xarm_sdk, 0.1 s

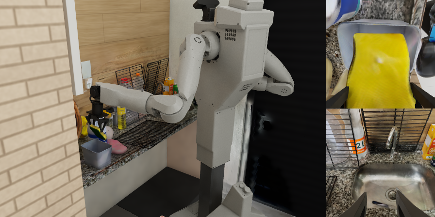R 387 -164 300, 90 31 -32, 33 -95 0, 34. L 195 711 217, 5 9 -99, -95 -31 -7, 66. Base. Camera -1161 1261 850, 76 -55 -34, -59 -81 0
right.set_servo_cartesian([387.1, -163.6, 300.1, -179.3, -71.5, 18.4])
right.set_gripper_position(323)
left.set_servo_cartesian([194.9, 710.9, 217.1, -175.9, 4.1, -71.3])
left.set_gripper_position(622)
base.move(0.0, 0.0, 0.0)

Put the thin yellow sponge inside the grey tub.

right.set_servo_cartesian([387.1, -163.5, 300.2, -179.2, -71.6, 18.3])
right.set_gripper_position(334)
left.set_servo_cartesian([194.5, 710.9, 216.6, -175.9, 4.1, -71.3])
left.set_gripper_position(246)
